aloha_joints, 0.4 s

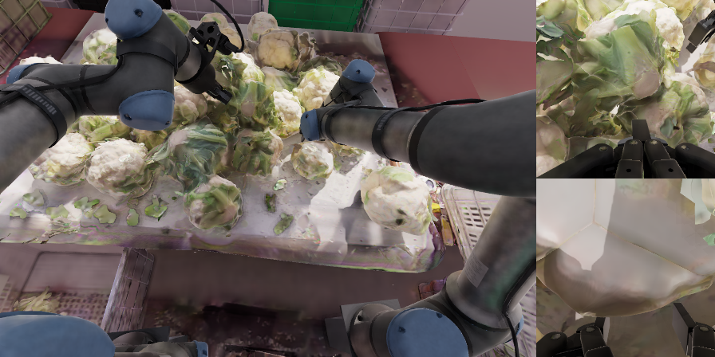R joints -77 -118 -104 -43 103 -159, 616 -239 43, 3 24 -97, 14 96 24, 55. L joints -93 -96 -103 -48 70 39, 585 45 283, 34 -36 -87, -74 -68 0, 0. Camera 76 5 760, 48 -9 -87, -10 -99 4
[-1.627, -1.672, -1.801, -0.844, 1.221, 0.683, 0.00, -1.344, -2.060, -1.816, -0.751, 1.796, -2.779, 0.63]

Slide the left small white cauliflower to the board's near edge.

[-1.627, -1.672, -1.801, -0.844, 1.221, 0.683, 0.00, -1.349, -2.038, -1.830, -0.812, 1.811, -2.746, 0.68]
